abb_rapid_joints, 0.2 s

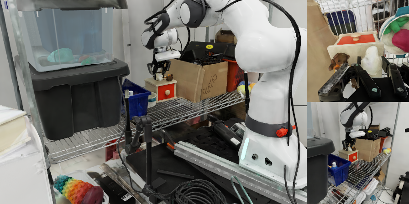R joints -5 59 -6 -63 1 133 -2, 810 -138 146, 18 -9 -98, 12 99 -7, 49. Camera -428 650 569, 80 -48 -37, -52 -85 -1
MoveAbsJ [-5.1,59.3,-6.0,-62.6,0.8,133.3,-1.9], vmax, fine, tool0;
g_MoveTo 48.9;

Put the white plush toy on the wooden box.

MoveAbsJ [-5.0,64.6,-6.4,-54.9,0.6,130.0,-0.6], vmax, fine, tool0;
g_MoveTo 9.7;
